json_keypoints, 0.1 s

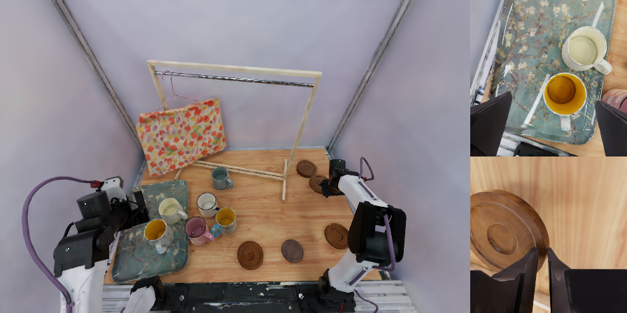R 392 -413 88, 29 -36 -89, -95 1 -31, 12. L 213 364 281, 72 21 -66, 28 -96 0, 90. Camera -55 1 873, 66 1 -75, -1 -100 -3
{"right": {"points": [357.5, -370.1, 194.4, 407.4, -413.5, 92.9, 376.8, -413.1, 82.8]}, "left": {"points": [126.2, 339.1, 360.1, 228.1, 311.0, 281.0, 197.8, 416.8, 280.9]}}

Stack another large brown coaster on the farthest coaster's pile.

{"right": {"points": [393.8, -371.3, 212.6, 445.9, -408.7, 110.7, 427.2, -410.3, 103.7]}, "left": {"points": [125.9, 339.0, 360.3, 227.8, 310.8, 281.3, 197.6, 416.5, 281.2]}}
